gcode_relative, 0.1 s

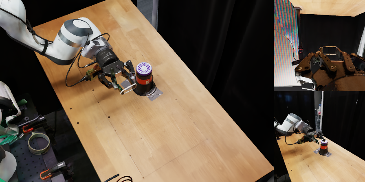R 531 -20 250, 13 -99 -10, 99 13 -2, 43. Camera 295 -613 1157, 24 51 -83, 90 -43 -1

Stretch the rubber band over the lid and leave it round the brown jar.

G91 G1 X1.2 Y0.3 Z17.3 A-3.8 B-0.4 C-0.4 S43.2
